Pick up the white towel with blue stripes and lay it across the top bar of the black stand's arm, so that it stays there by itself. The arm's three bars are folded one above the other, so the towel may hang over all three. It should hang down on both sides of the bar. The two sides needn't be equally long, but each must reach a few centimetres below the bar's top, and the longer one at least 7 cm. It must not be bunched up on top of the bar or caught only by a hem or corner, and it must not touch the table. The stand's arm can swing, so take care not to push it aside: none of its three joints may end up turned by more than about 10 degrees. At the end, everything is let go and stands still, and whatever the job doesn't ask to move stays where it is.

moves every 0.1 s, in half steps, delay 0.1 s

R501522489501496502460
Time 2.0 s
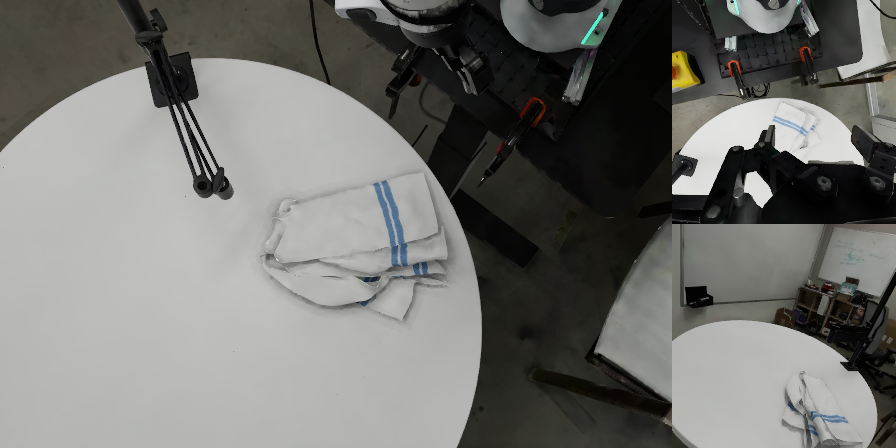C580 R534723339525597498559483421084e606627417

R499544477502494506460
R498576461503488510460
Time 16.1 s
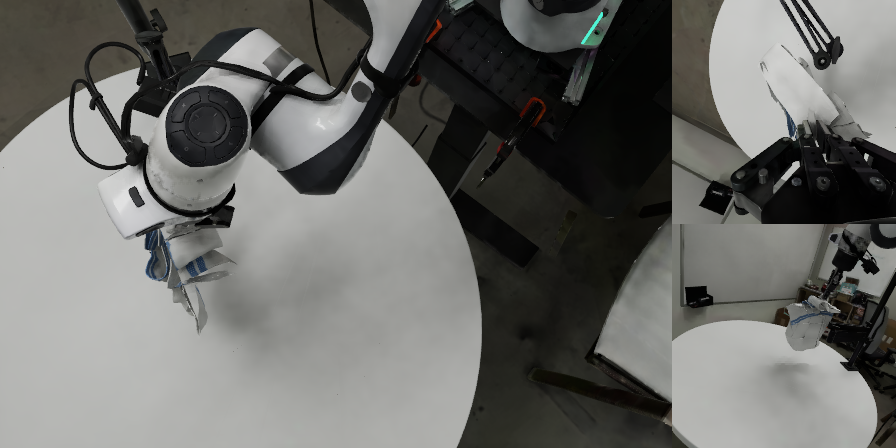C580 R449746303471596496593526474009e546626369

R486492658493498511492
R501490657495498510492
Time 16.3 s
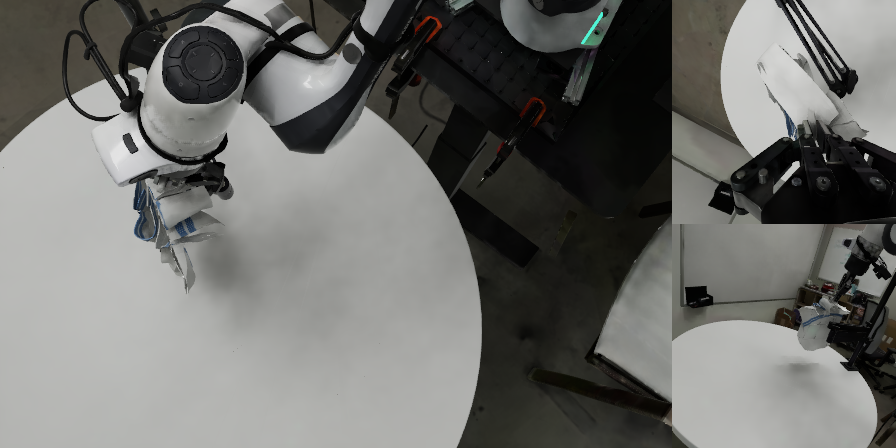C580 R446746316469595495592528473009e548624373

R538496648496496506492
R570502637
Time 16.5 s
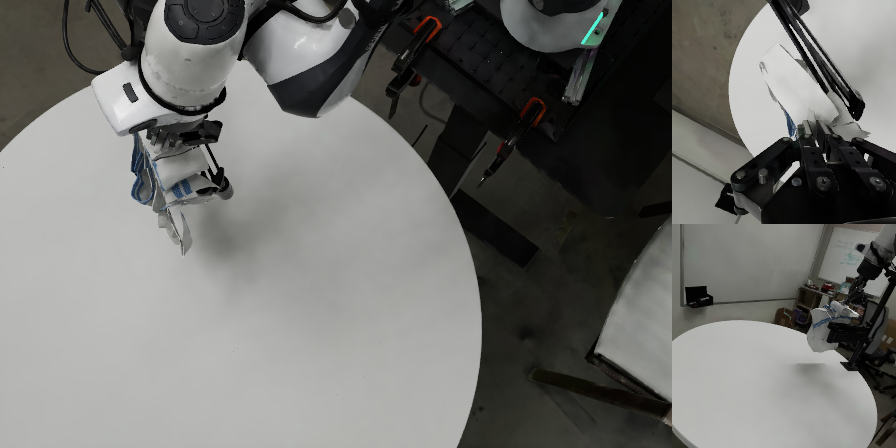C580 R446746326469595494592529473009e551622376

R592532602500496500492
R604558573503498497492
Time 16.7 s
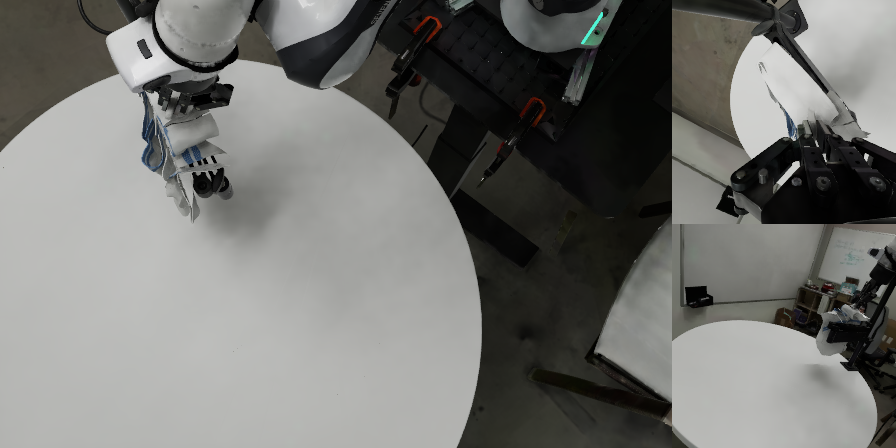C580 R452748338469595493592528473009e556620379

R585582542
R557594521501496497492
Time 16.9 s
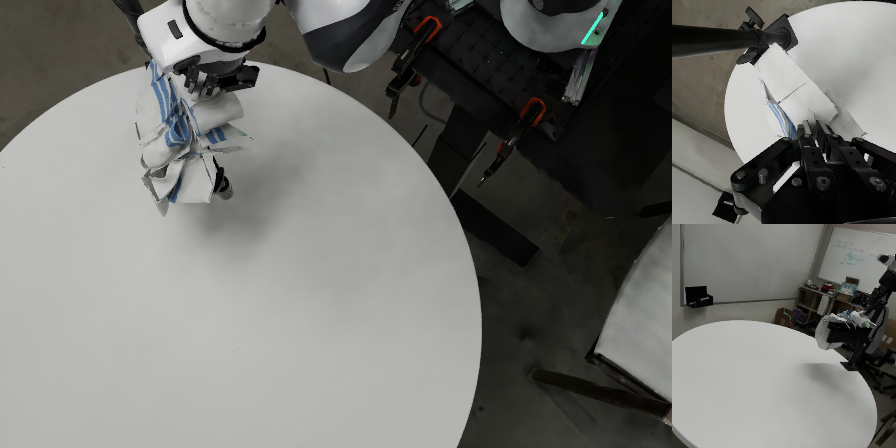C580 R460753343471596495593527474009e558619380

R528594510
R509592501497500499492
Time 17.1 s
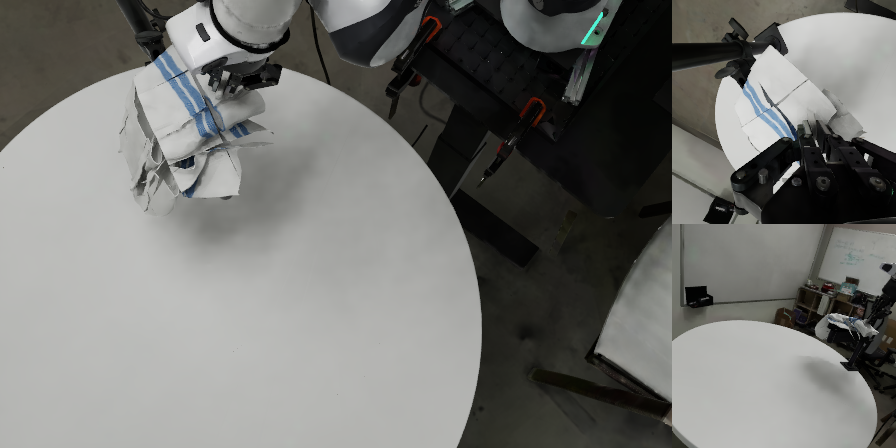C580 R464759345471596495593527475009e556620380

R496586495
R494580489
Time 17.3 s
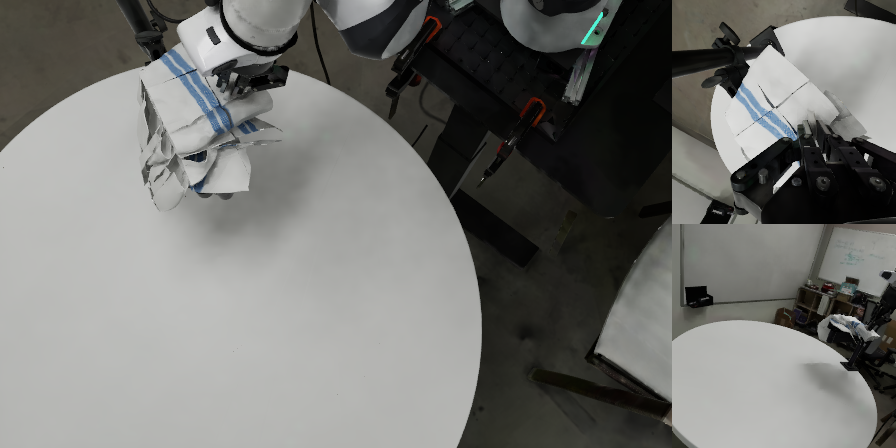C580 R465764346471596495593527475009e552621380

R490558482
R487536479
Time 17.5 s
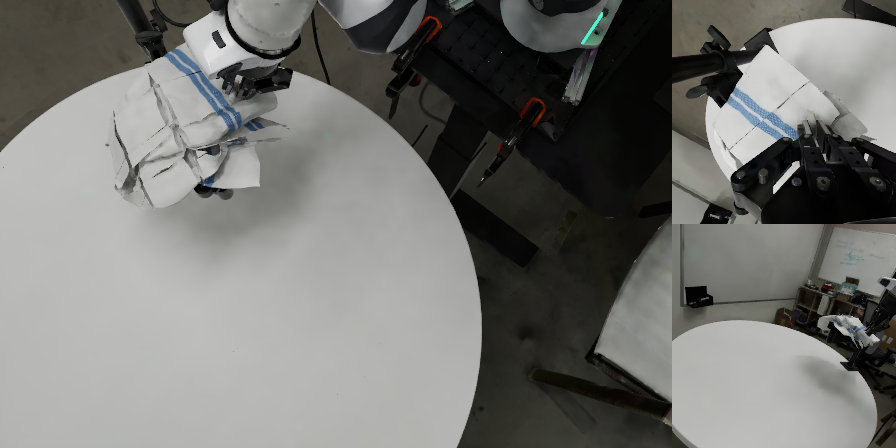C580 R466769347472596495593526475009e548623379

R484520478
R485512480
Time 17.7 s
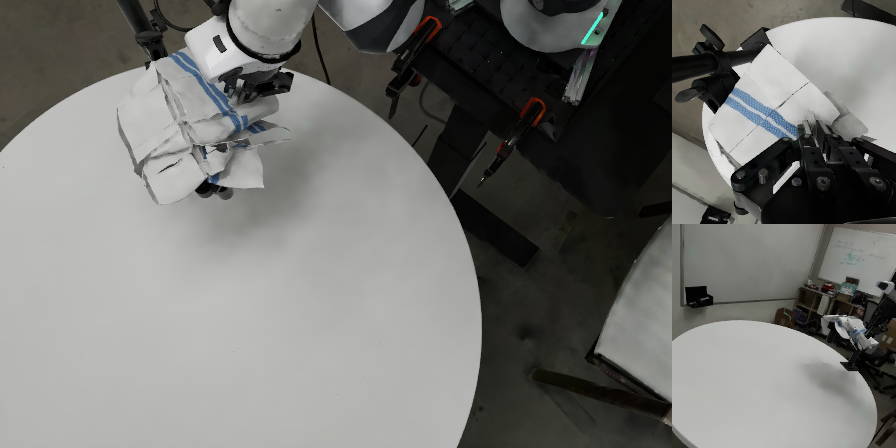C580 R466770346473596495593525475009e547624378

R486510482
R486510483
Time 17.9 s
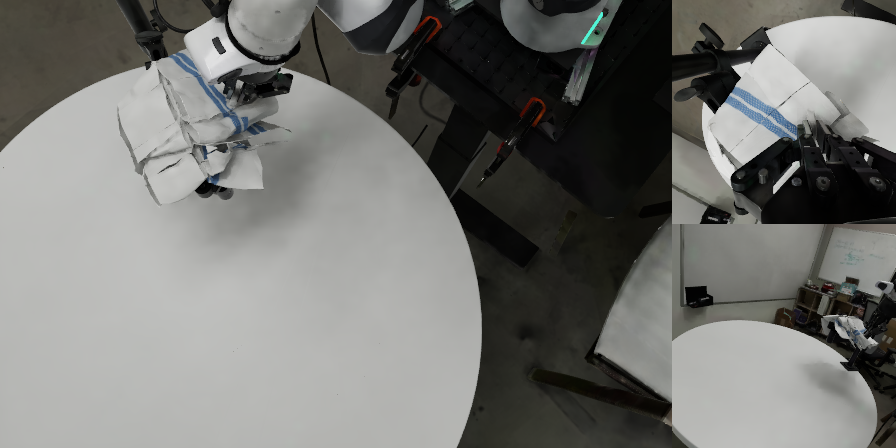C580 R466770346472596495593526475009e546624378

R487510485
R490510489
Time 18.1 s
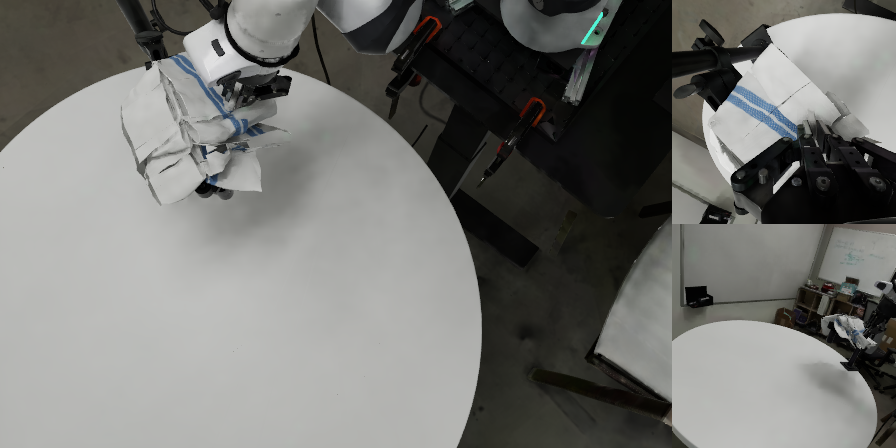C580 R465771345472596495593526475009e545624378

R494506494
R497502497
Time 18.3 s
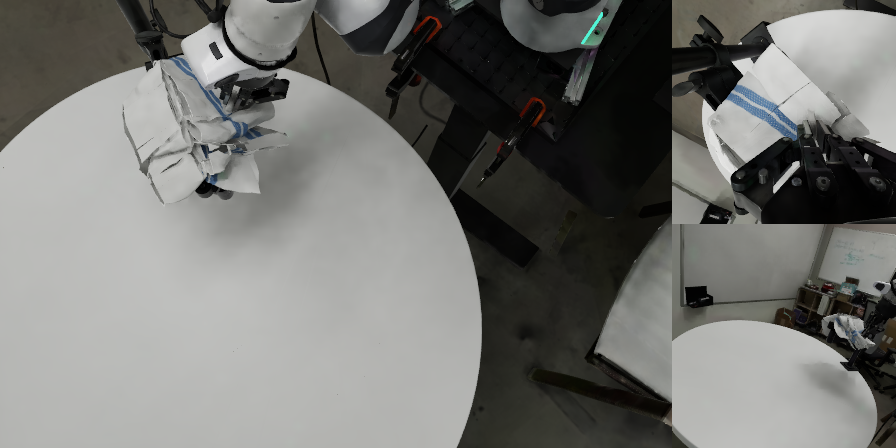C580 R464772344472596494593526475009e544625378

hold
hold
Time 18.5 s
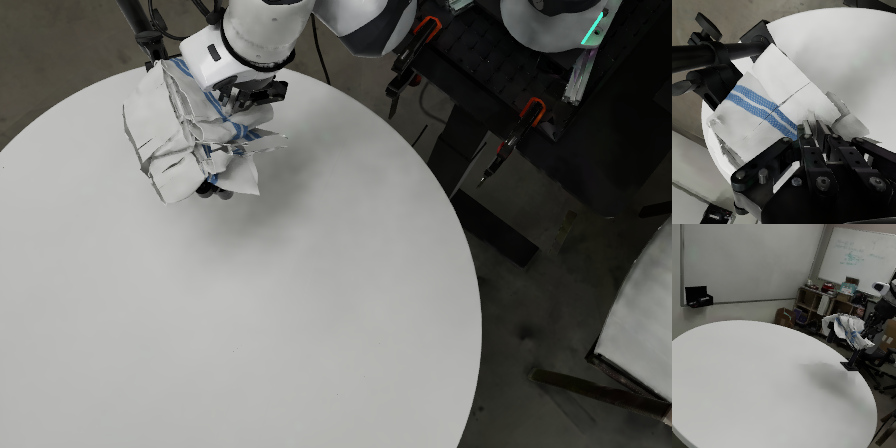C580 R464772344472596494593526475009e543625377

R502496499
R502496499
R502496499
R502496499
R503496501
R503496501
R503496501
R503496501
R503496501
R503496501
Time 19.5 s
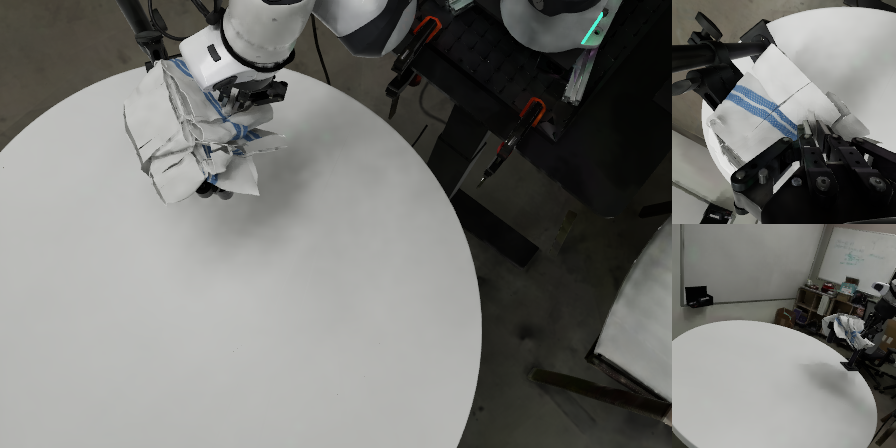C580 R464772344472596494593526475009e543625378

hold
hold
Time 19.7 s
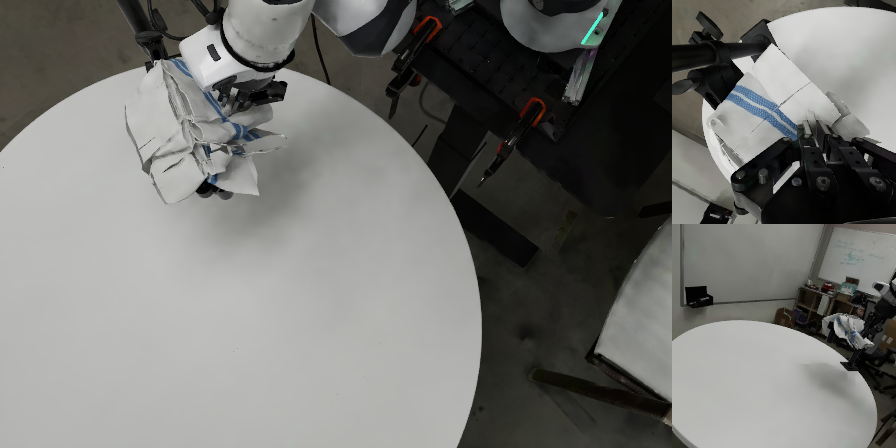C580 R464772344472596494593526475009e543625378

R504500501
R504500501
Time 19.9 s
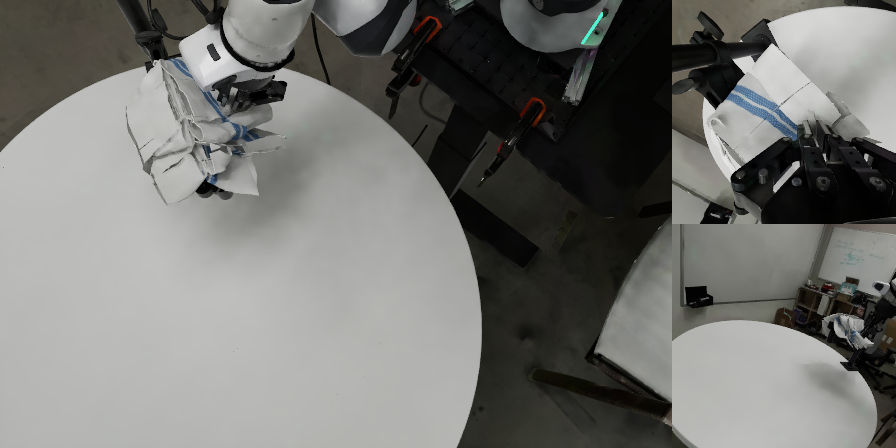C580 R464772344471596494593526475009e544625378

hold
hold
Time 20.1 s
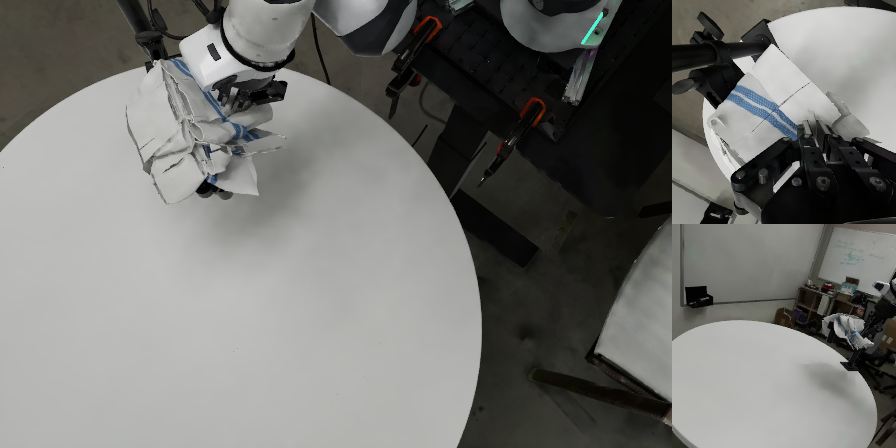C580 R464771344472596494593526475009e544625378

hold
hold
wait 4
